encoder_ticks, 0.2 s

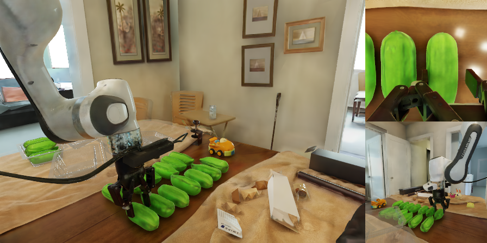R joints 14 13 -7 -143 -25 154 -70, 465 36 45, 4 -20 -98, -98 -18 0, 55. Camera 201 -448 435, 64 72 -27, 75 -66 -2
2203,2195,1973,420,1763,3797,1254,55

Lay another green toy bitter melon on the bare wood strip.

2203,2190,1975,419,1767,3791,1252,55
